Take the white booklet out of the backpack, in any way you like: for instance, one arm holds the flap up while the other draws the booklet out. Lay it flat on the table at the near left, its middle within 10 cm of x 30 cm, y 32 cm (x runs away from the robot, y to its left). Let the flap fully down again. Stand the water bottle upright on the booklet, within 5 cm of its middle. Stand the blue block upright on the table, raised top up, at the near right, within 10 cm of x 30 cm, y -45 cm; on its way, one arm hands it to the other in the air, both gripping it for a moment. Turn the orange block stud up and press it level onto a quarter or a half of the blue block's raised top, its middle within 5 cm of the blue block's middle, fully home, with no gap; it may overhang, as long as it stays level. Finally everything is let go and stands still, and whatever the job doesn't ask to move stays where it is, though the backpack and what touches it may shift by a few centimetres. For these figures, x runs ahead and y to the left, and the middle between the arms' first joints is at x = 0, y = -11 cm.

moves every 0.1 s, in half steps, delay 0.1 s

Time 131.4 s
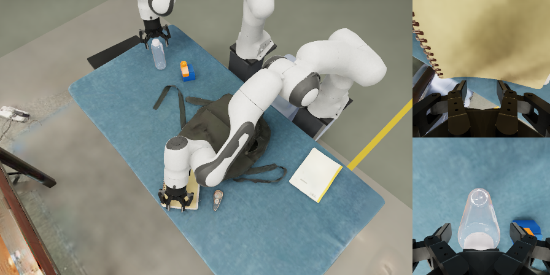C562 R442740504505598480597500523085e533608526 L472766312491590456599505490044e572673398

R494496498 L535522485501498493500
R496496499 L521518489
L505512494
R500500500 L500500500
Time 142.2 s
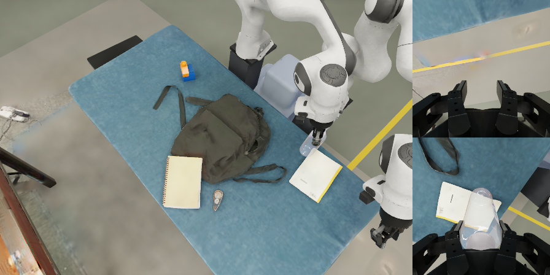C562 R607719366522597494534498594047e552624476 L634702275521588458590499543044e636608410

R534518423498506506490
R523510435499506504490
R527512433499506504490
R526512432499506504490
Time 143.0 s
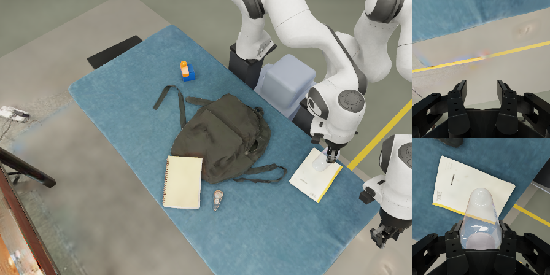C562 R621731354522597494533498594047e558638463 L634702275521588458590499543044e636608410

R477506466498508506490
R471498469496508504490
R473490470495508506490
R476488470493506505490
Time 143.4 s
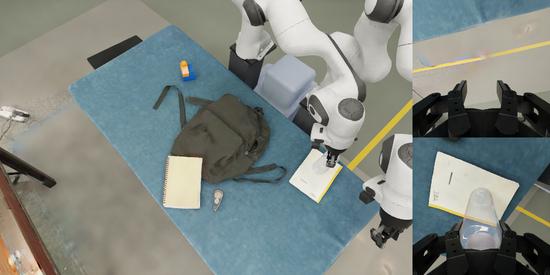C562 R622736353522598496534496594047e560642460 L634702275521588458590499543044e636608410

R478486470493506505490
R478492470493506505490
R478498470493506505490
R478500470493506505490
R478500470493506505490
R478500470493506505490
R478500470493506505490
R478500470493506505490
R477500472493506505490
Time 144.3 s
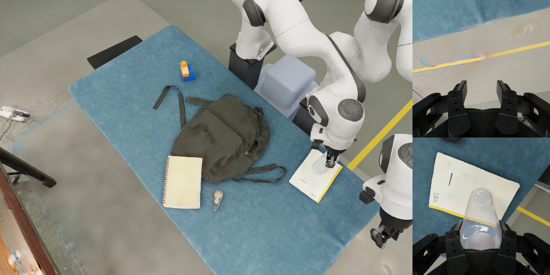C562 R622737352521598495535497594047e560643460 L634702275521588458590500543044e636608410

R480500477495504503490
R485500484
R488500492
R491500498
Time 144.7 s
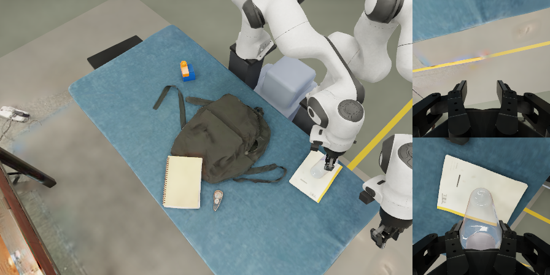C562 R620737349519598492537500593047e559644459 L634702275521588458590500543044e636608410

R494498500
R497498503
R499498504
R499498504
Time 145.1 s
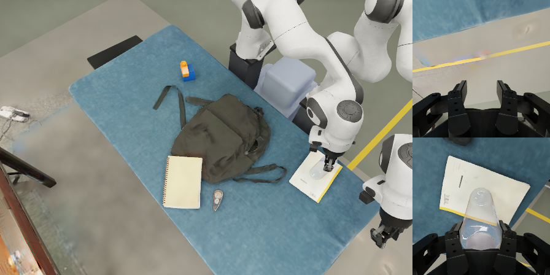C562 R619737349519598492537500593047e559644459 L634702275521588458590500543044e636608410

R499498504
R499498504
R500498506
R500500506
R500498506
R500498506
R500502506
R500504506
R500504506501498501518
R500504506501498501518
R500504506503498500518
R502502507501500499512
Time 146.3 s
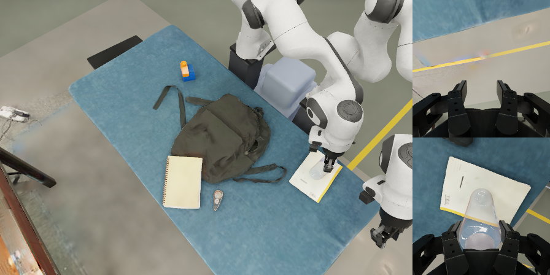C562 R618737348518598492537501593065e559644459 L634702275521588458590500543044e636608410

R507500507
R512498508
R512496508
R510496506
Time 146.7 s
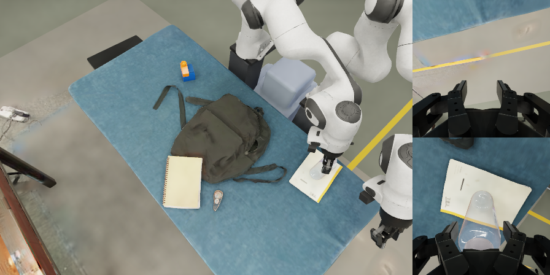C562 R618738349518598492537501593066e559645459 L634702275521588458590500543044e636608410

R507496504
R504496504
R503496503
R501496501501500499519
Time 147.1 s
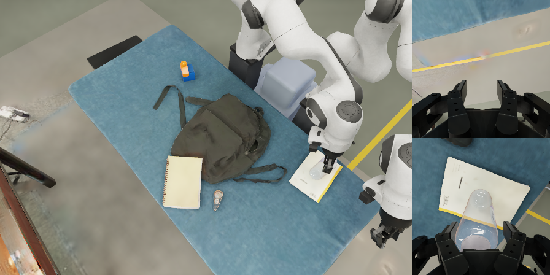C562 R619738349519598492536501593066e559645459 L634702275521588458590500543044e636608410

R501496501501500499519
R501496501501500499518
hold
hold
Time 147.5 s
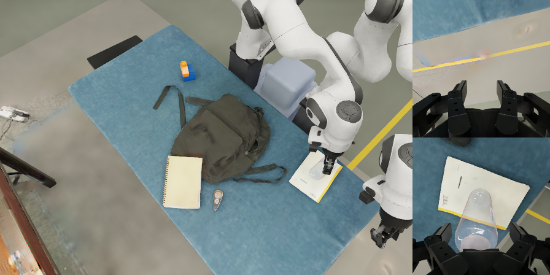C562 R619738349519598492537500593085e559645459 L634702275521588458590500543044e636608410

hold
hold
hold
hold
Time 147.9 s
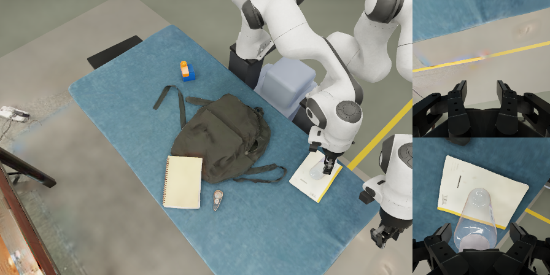C562 R619738349520598493536500593085e559645459 L634702275521588458590500543044e636608410

hold
hold
R492476503
R488452505
